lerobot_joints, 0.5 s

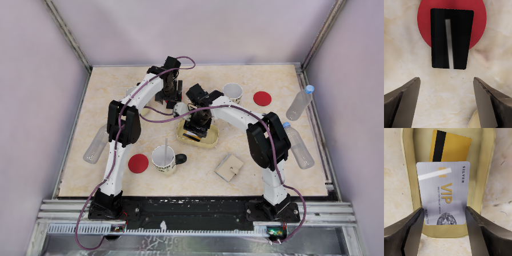R joints 38 115 90 -48 -11 -37, 325 -32 75, 9 33 -94, 97 -22 1, 53. L joints -23 140 126 -57 -9 -19, 488 113 55, 36 1 -93, -4 -100 -3, 69. Camera -150 -35 966, 48 4 -88, 2 -100 -4
{"right_j1.pos": 38.4, "right_j2.pos": 115.2, "right_j3.pos": 90.2, "right_j4.pos": -48.5, "right_j5.pos": -10.9, "right_j6.pos": -37.3, "right_grip.pos": 59, "left_j1.pos": -23.1, "left_j2.pos": 139.8, "left_j3.pos": 126.4, "left_j4.pos": -57.0, "left_j5.pos": -8.8, "left_j6.pos": -18.9, "left_grip.pos": 77}

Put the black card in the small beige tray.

{"right_j1.pos": 37.9, "right_j2.pos": 118.5, "right_j3.pos": 86.6, "right_j4.pos": -43.0, "right_j5.pos": -11.5, "right_j6.pos": -37.8, "right_grip.pos": 46, "left_j1.pos": -22.7, "left_j2.pos": 139.9, "left_j3.pos": 126.9, "left_j4.pos": -53.9, "left_j5.pos": -7.0, "left_j6.pos": -15.1, "left_grip.pos": 77}
